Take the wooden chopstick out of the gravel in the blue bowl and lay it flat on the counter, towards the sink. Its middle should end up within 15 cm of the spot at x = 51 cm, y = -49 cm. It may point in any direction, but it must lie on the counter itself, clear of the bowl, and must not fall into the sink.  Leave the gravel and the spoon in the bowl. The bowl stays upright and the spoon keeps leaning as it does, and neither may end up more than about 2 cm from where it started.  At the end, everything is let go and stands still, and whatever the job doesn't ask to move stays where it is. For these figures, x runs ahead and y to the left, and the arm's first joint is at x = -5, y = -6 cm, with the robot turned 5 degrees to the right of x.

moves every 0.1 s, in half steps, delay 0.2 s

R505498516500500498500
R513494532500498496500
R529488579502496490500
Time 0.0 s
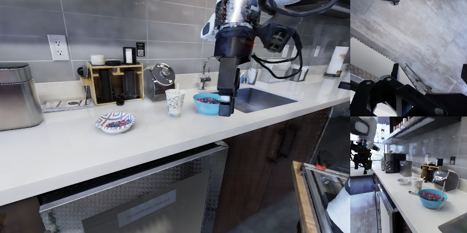C524 R534536335497595470461471413088e644435319

R546480620503494484500
R557474650503492478494
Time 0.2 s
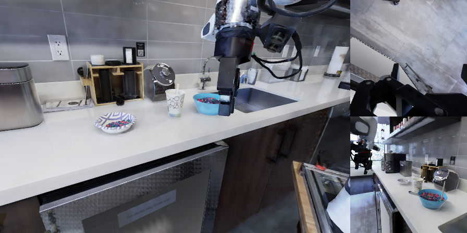C524 R536536340499596471461473412088e644435320

R560470664501492476494
R560472668501490474492
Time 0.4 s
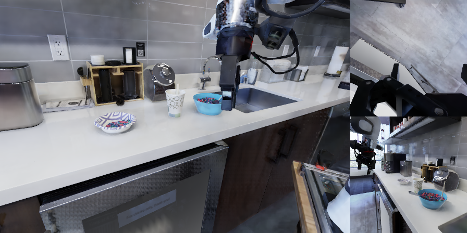C524 R539535348502596472460475412087e643435320

R560474670501490472500
R560476670501490472495
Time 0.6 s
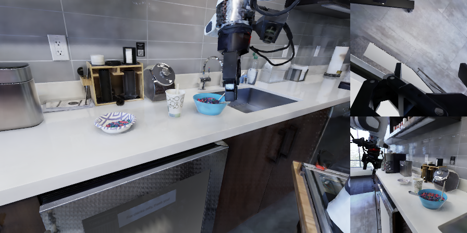C524 R545533363509596473460478411080e639434322

R558476670501490472500
R558478672501488472495
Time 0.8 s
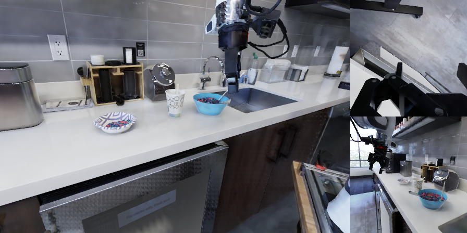C524 R550531375514595474461481410077e634434325

R558478672501488472500
R558480674501490470495
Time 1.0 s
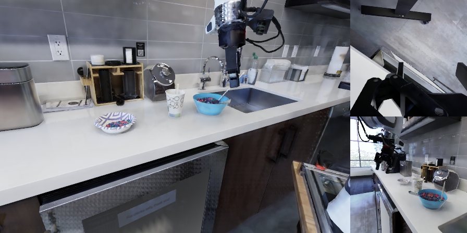C524 R554530384519595475461484409076e630433328

R560482674501490470500
R560484676499490470495
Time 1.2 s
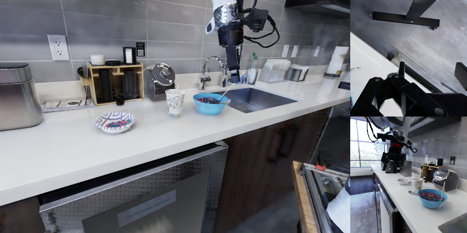C524 R558529397525594476463487408073e624434332

R560484676499490470500
R560486676499490470495
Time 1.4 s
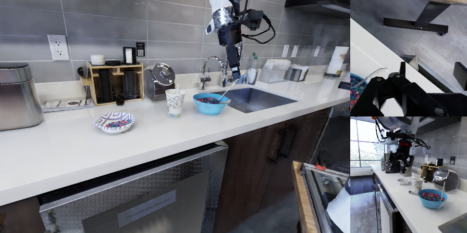C524 R565529412532592478464491407069e616435338

R558488676501490470500
R556492674501490472495
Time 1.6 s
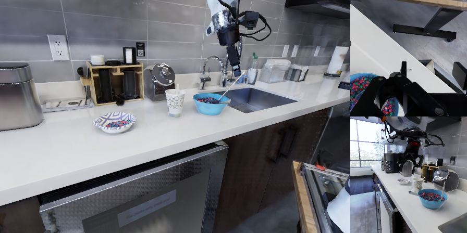C524 R569528425538590480465494406066e610437344

R556494672499492472500
R551494654499492474500
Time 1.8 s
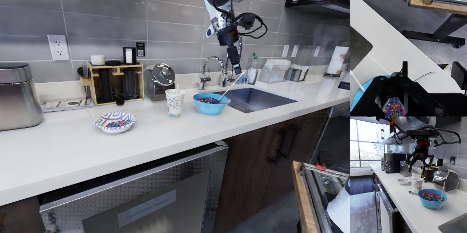C524 R573528434542589481467496406065e605440348

R543494636499494476500
R529494601499494480500
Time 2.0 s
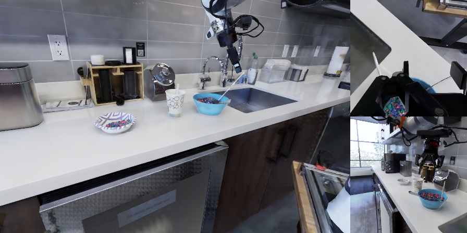C524 R578529448548586483468499405062e599445356

R520490573499496484500
R510488544498496490500
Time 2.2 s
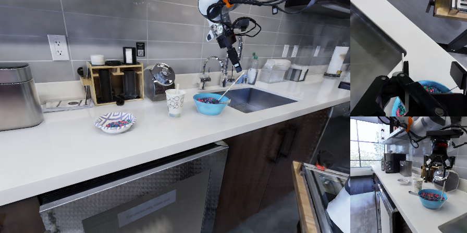C524 R580530455551584483469500405062e595448361

R505484526498498492500
R506484514498498494500
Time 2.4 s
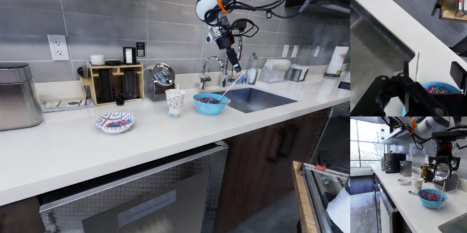C524 R581530458553583483469501405062e594450362

R506484508498498494500
R508486506
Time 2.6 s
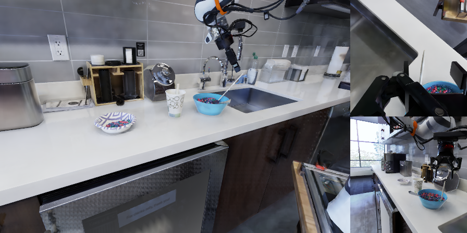C524 R580530459553583484469501405062e593451363

R508486506
R506490506
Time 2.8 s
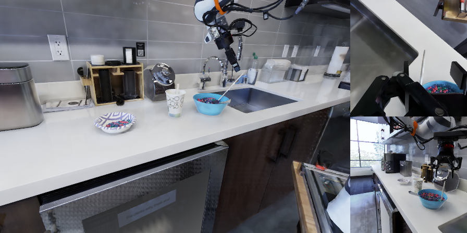C524 R581529459554583484470501405062e593451363

R504494504
R504498502
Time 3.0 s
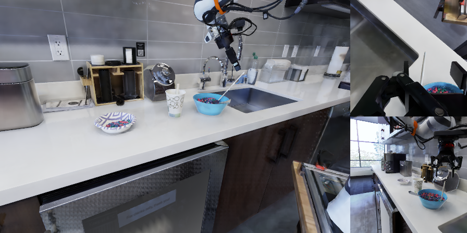C524 R581528459555582484470501405062e592452364

R502500502
hold
